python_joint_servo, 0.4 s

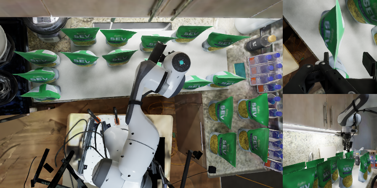R joints -30 -30 5 -135 1 114 93, 396 -183 372, 11 -9 -99, 87 -47 14, 61. Camera 225 128 1520, 3 -17 -99, 0 -99 17
arm.servo_j([-0.521, -0.517, 0.085, -2.359, 0.017, 1.987, 1.623])
arm.gripper.move(0.061)

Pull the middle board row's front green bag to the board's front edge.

arm.servo_j([-0.513, -0.517, 0.094, -2.365, 0.051, 1.978, 1.665])
arm.gripper.move(0.062)
